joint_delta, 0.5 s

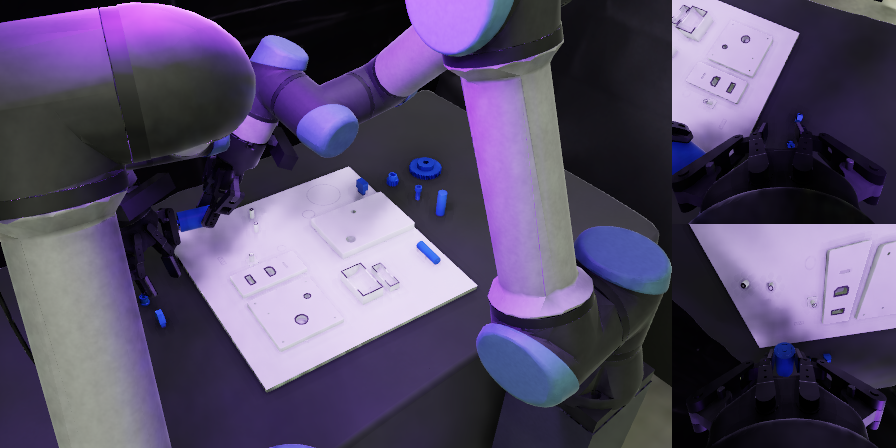R joints -177 -69 116 -148 -63 114, 554 19 94, 16 46 -88, -95 32 0, 30. L joints -201 -63 102 -109 -104 144, 503 141 58, -39 -11 -92, -30 96 2, 43. Camera -272 427 835, 59 -48 -65, -63 -77 0

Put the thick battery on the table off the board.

R500500500500500500470 L530512495354386113501
